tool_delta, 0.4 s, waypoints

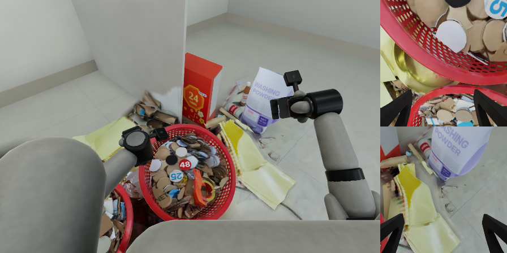R 346 437 526, 13 65 75, 98 -22 2, 89. L -185 574 410, -7 97 22, 49 22 -84, 68. Base. Camera 914, 0 72 70, 100 0 0

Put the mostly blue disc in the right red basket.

R500500500500500500499 L366530546490498497501 B500500500
